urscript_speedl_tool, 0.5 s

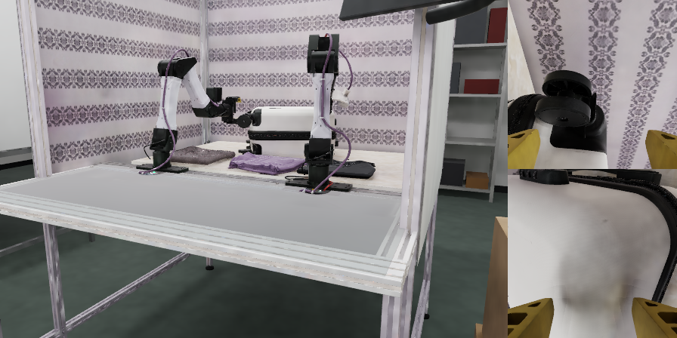R 272 105 1697, -1 72 69, -1 69 -72, 50. L -70 117 1949, 58 5 81, 2 -100 5, 69. Camera 312, 0 20 98, 100 0 0

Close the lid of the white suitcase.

speedl(in_tool([0.000, 0.000, 0.000, 0.00, 0.00, 0.00]), a=5) # right
rq_move(118) # right
speedl(in_tool([0.002, 0.003, 0.075, -0.01, 0.02, -0.01]), a=5) # left
rq_move(69) # left
